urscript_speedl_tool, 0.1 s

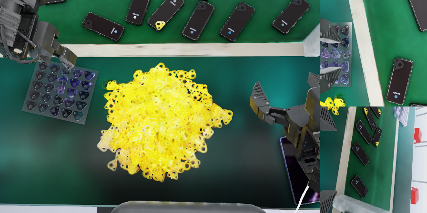R 231 731 216, -13 58 80, 99 0 17, 108. L -287 800 285, 0 100 -1, 98 0 -22, 49. Camera 870, -4 98 21, 100 4 0

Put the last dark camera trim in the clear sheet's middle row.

speedl(in_tool([0.000, 0.000, 0.000, 0.00, 0.00, 0.00]), a=5) # right
rq_move(0) # right
speedl(in_tool([-0.006, -0.001, -0.081, 0.00, -0.02, 0.00]), a=5) # left
rq_move(136) # left
